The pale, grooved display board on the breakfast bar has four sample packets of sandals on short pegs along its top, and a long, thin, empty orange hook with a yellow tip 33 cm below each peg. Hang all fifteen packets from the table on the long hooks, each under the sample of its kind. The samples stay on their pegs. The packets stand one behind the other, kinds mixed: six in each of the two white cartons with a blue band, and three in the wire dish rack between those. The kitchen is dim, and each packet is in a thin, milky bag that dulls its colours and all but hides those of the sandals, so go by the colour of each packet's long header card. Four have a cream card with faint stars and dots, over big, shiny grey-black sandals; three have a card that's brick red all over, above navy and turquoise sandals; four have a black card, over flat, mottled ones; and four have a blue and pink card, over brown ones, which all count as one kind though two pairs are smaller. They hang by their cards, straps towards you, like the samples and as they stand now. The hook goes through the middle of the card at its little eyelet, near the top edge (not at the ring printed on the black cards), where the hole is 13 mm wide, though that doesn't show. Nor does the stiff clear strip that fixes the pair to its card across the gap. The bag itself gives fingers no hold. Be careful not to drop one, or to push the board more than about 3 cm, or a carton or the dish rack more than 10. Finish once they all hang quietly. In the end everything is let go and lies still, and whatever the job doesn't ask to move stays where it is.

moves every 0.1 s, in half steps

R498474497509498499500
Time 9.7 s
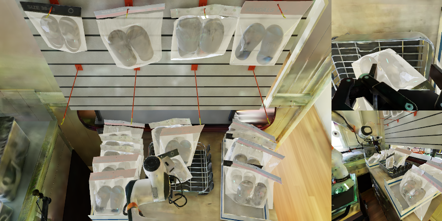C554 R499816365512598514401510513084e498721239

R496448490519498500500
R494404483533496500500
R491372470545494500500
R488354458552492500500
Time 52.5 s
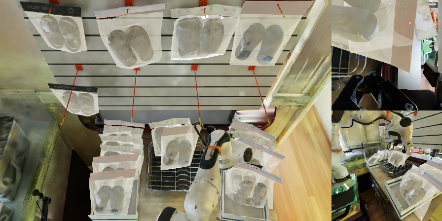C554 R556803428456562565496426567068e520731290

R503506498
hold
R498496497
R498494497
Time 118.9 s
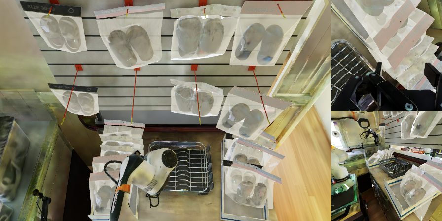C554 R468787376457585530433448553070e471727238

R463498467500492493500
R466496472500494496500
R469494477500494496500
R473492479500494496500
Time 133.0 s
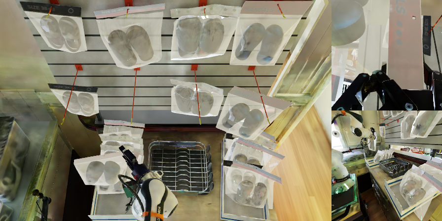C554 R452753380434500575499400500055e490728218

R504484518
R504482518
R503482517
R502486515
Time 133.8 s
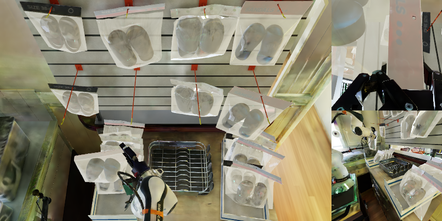C554 R453751383435501576500400501055e491727220

hold
hold
hold
hold
hold
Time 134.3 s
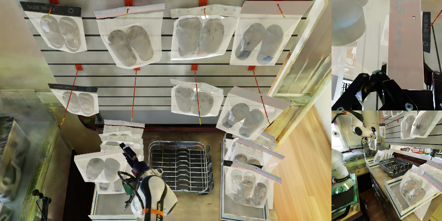C554 R453751383435500576500400501055e491727220

hold
hold
hold
hold
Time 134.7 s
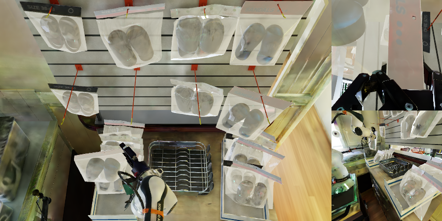C554 R453751383436500576500400500055e491727220

R526484493
R551470492500502500490
R562464490
R574470487498504501490
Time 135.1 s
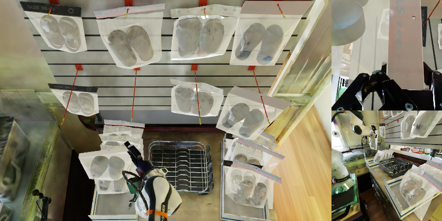C554 R460747383438499578500400498055e492728219

R579476483
R587484481496502500490
R564494481
R566500480
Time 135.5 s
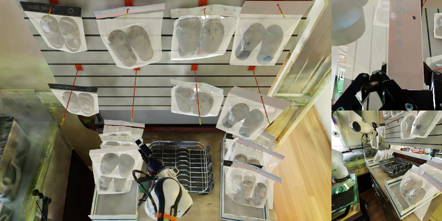C554 R472743383441499581499400498055e493729217

R568502476494498501490
R584502476495500503490
R568502476495498503490
R567502475495498503490
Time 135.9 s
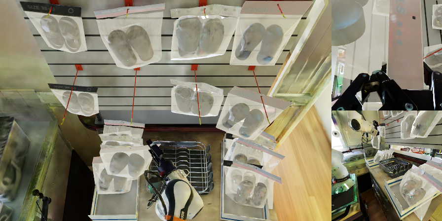C554 R485742382443498582499400497055e494729216

R570502475494498501490
R578502475494498501490
R563502477494498501490
R566502478493498504490
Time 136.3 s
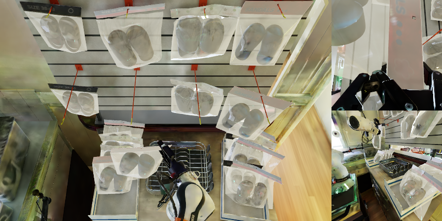C554 R497741381445498584499400497055e494729215

R567500479492498503490
R579498479492498503490
R562498482494498501490
R567496486495498503490
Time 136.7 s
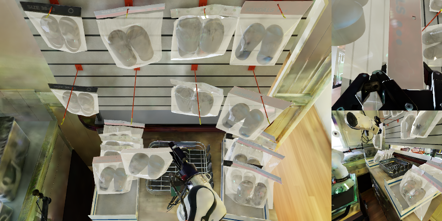C554 R508740378448498585499400497055e494729215

R569496490492498503490
R582496491492498503490
R566500496492496503490
R569500497492496503490
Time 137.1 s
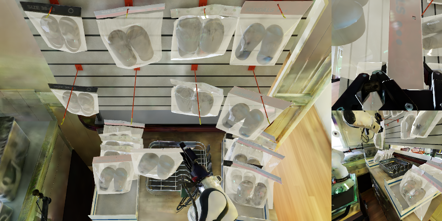C554 R520738377450497586499400496055e495728217

R573502499490496504490
R584500499490498504490
R568502500490496504490
R568502500490496504490
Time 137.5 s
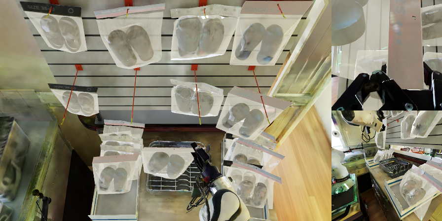C554 R532737376452497588499400496055e497727220

R573502499490496504490
R583500500490496504490
R568502500489496502490
R569502501489496502490
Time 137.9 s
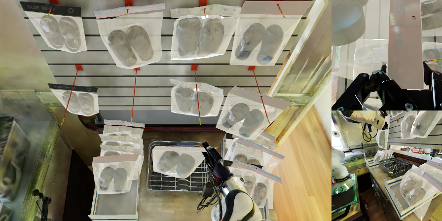C554 R544735376454497589499400496055e500725225

R572502502489496502490
R583500500490496504490
R568504500490496504490
R571506500490496504490
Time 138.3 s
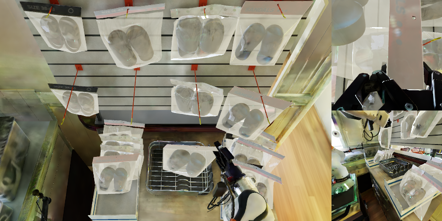C554 R556733376456496590499400495055e503723230

R573506504489494505490
R584502502488494503490
R568506503488494503490
R570506503488496503490
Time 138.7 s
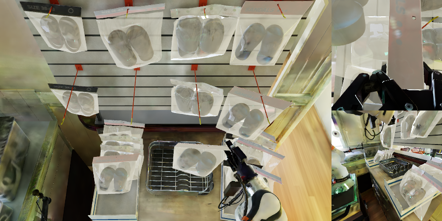C554 R567732376457496590498400495055e507721236

R573506504489496505490
R584504502489496505490
R568506503489494505490
R571506505489494505490
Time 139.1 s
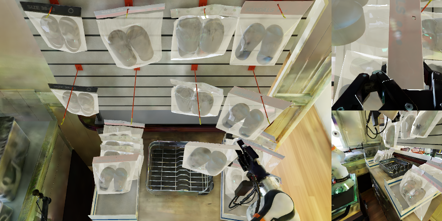C554 R579730376459497591498400496055e511721243

R577504506489494505490
R589502506490496506490
R571502505490496506490
R575502507493496507490
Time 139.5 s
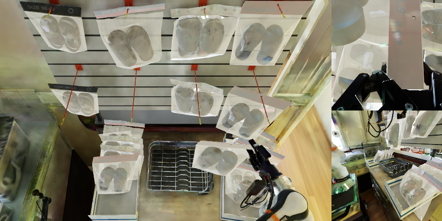C554 R591729376460498592497400497055e515721252

R578500508493496507490
R590498508493496507490
R574502506491496508490
R577504506491496508490
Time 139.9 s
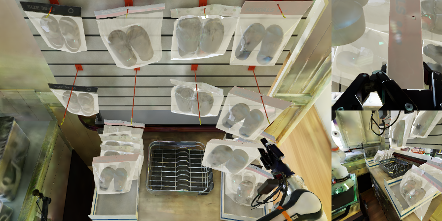C554 R602727376462498592497400496055e521722261

R581504508491496508490
R587502507491496508490
R574506506491496508490
R567510505490496506490
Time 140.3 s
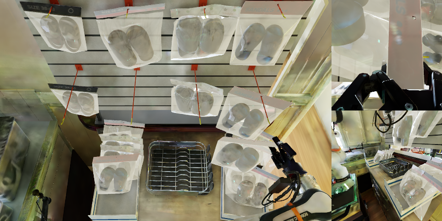C554 R614725377463497593497400496055e527725269

R560510505491496508490
R553508502491494508490
R545510500489494509490
R539512499489494509490
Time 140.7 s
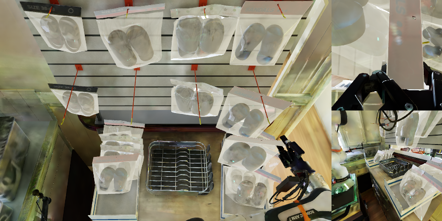C554 R621725377464498593496400496055e532728274

R532512499492494510490
R527512497492494510490
R526514496492494510490
R523514495492496510490
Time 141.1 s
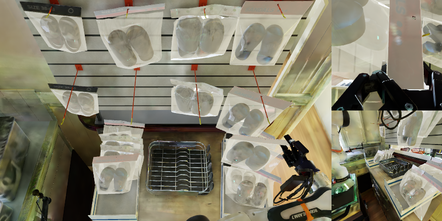C554 R625724378464498593496400497055e535731277

R523512495492496510490
R517512494492494510490
R512512493492494510490
R507514493492494510490
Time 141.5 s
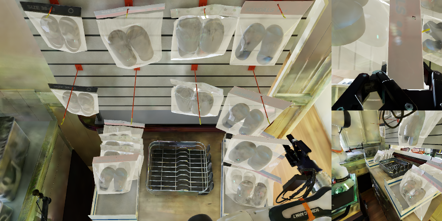C554 R627724378464499593495400497055e537732278

R505516492493494511490
R505516492493494511490
R504516491493494511490
R505512492494496509490
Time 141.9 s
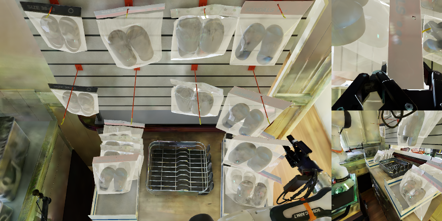C554 R627725378463500593498400499055e538733279

R502508496497498507490
hold
hold
R497498502
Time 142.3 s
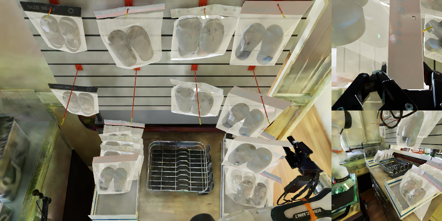C554 R628726377462500593500400500055e539733279

hold
hold
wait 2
R503478508
R505460516
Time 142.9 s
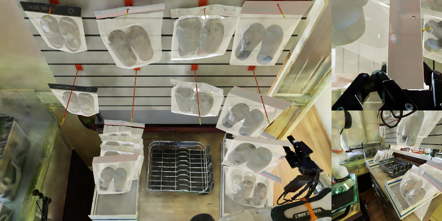C554 R628725378462499592501400500055e540734279

R509436530
R514422541
R515442543
R515468540496504498490
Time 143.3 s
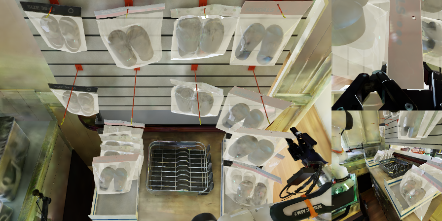C554 R627713381461498592501400498055e542735280

R515490535496504498490
R515498531
R516498525
R514498519
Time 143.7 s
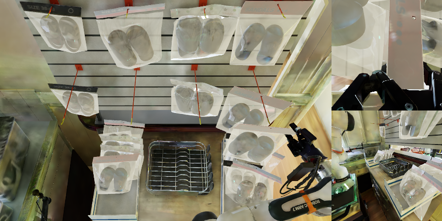C554 R627712384460499592501400499055e543737282

R516500514
R514500510
R514500510
R513500509
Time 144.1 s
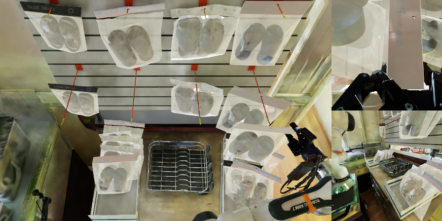C554 R627712385460500592500400500055e544737282

R513500509
R510502508
R506502506
R503502505
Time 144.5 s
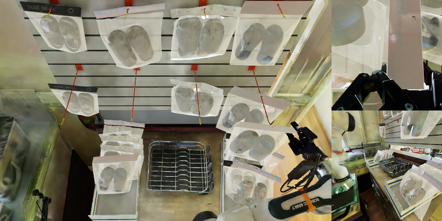C554 R629712386462500593500400500055e544738282

R501500502
hold
R498498504
R497498507
R495498515
R494500520
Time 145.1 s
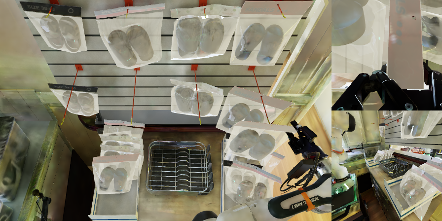C554 R628712387462500593500400500055e544738283

R494500518
R494502518
R494502518
R494502518
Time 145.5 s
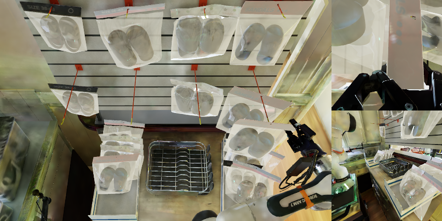C554 R628712389462500593500400500055e544738283

R496504519
R497508518
R499508517
R500508512
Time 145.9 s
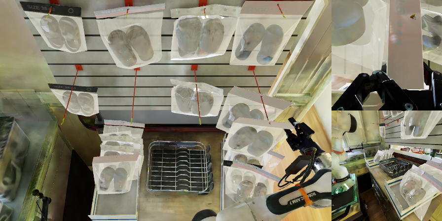C554 R628713391462500593500400500055e545739284

R498504508
R499502506
R498500504
R498500504
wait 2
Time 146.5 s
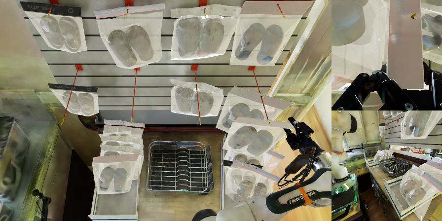C554 R628713392462500593500400500055e545739285

hold
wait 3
R500502512
R500502523
R500502549500512500490
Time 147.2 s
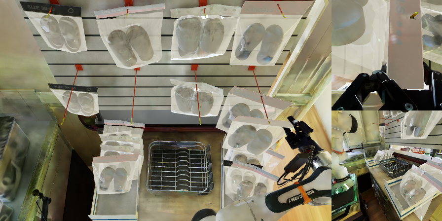C554 R628713394463499593500400500055e544740286

R501502563500518500490
R496502554497516499490
R495502545497516499490
R497504533497514499490
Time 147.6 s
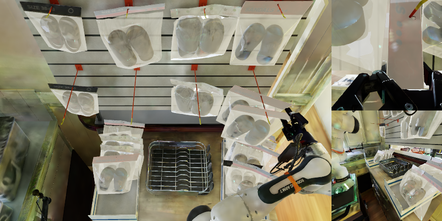C554 R628713404471499596501400499055e542740289

R499506524497514499490
R496506519497512499490
R495506508497508499490
R495506503497506499490
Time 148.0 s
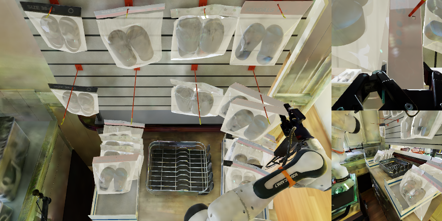C554 R629713409476498597501400499055e540740290

R494508501
R495508503
R495508508
R495508510
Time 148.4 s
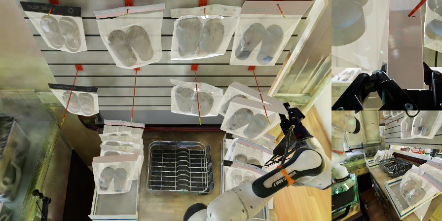C554 R629713410477498597501400499055e540740291

R495508510
R495508508
R496506505
R497506502
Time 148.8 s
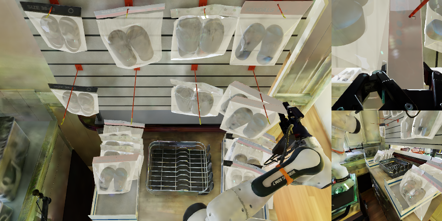C554 R628713411477498597501400499055e540740291

R498506501
R498506501
R497504499
hold
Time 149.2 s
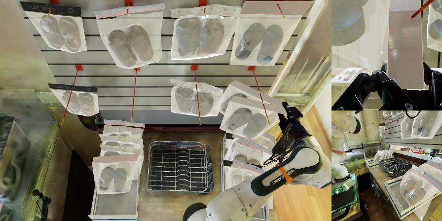C554 R628714412478500597501400500055e540740291

R500498496
R500496496
R500496496
R500496496
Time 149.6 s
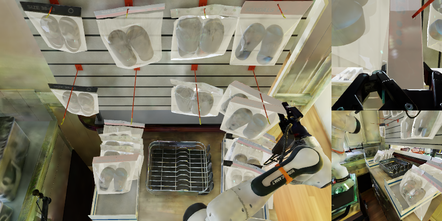C554 R628714412478500597500400500055e540740291

R498496497
hold
hold
hold
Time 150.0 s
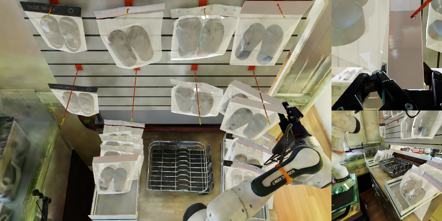C554 R628713412478500597500400500055e540740291

R500502500500500500524
R500502500500500500524
R500502500500500500524
R500502500500500500517
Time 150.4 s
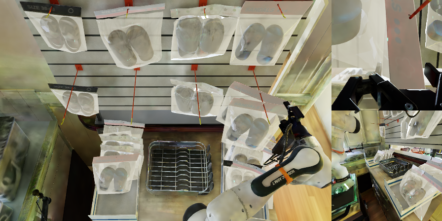C554 R628713412477500597500400500074e540739291

R502506499500500500508
R503506501
R503506501
R501506502
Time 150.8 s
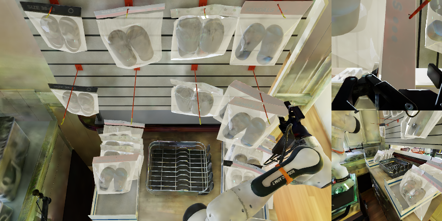C554 R628713411478500597500400500078e540739291

R501506502
R501506502
R501504502
hold
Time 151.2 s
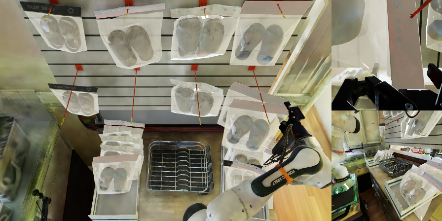C554 R628713411478500597501400500078e540739291

R504502483
R508500467
R508506438
R504510412
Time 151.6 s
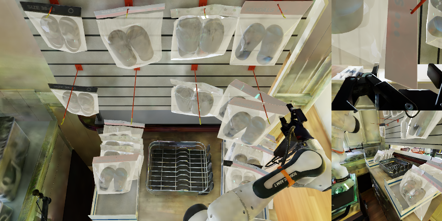C554 R631714408479500598502400500078e539738289

R495508413
R485514408
R478522405
R472530399
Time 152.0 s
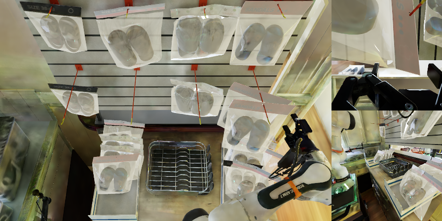C554 R632717396479501598502400501078e537734283

R473524420
R462526420502496499500
R450532420498496501500
R449530430
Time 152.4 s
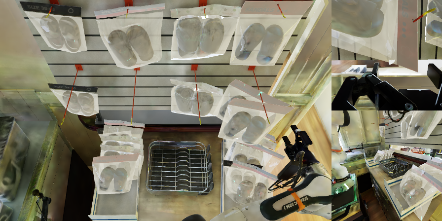C554 R630722386479502598503400503078e532729276

R429532443499494506500
R411534456497494511500
R414532469497496511500
R409528483497498514500
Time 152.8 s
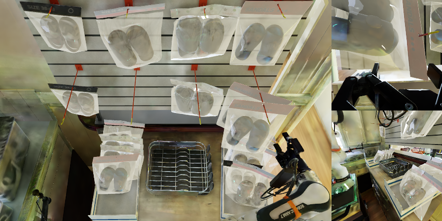C554 R620727381476504597508401506078e526725269

R406528493495500515500
R401530500493500519500
R422520497493500516500
R424520496492500517500
